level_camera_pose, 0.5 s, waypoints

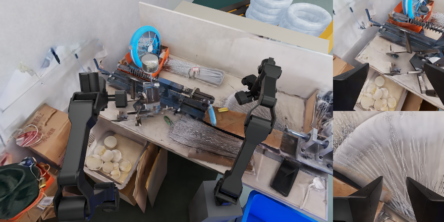R 430 795 606, 9 98 17, 95 -14 29, 35. L -238 632 496, -4 68 74, 100 1 4, 86. Camera 891, 1 83 56, 100 -1 0
R608699401509598517595486529035 L441658374496568574600501504086

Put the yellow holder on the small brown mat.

R591693396513599511590493457034
